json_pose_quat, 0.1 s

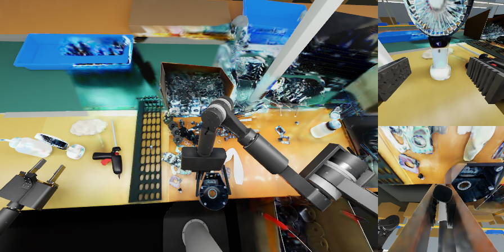R 373 44 115, -43 5 -90, -6 -100 -3, 11. L 439 614 90, 91 -33 -26, -34 -94 0, 76. Camera 323 120 735, 38 -7 -92, -5 -100 6
{"right": {"position": [0.373, 0.044, 0.115], "rotation": [0.021, -0.974, 0.027, 0.223], "gripper": 0.011}, "left": {"position": [0.439, 0.614, 0.090], "rotation": [0.103, 0.782, -0.139, 0.599], "gripper": 0.076}}

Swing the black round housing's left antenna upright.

{"right": {"position": [0.363, 0.044, 0.122], "rotation": [0.021, -0.986, 0.025, 0.161], "gripper": 0.000}, "left": {"position": [0.442, 0.614, 0.091], "rotation": [0.102, 0.783, -0.139, 0.598]}}
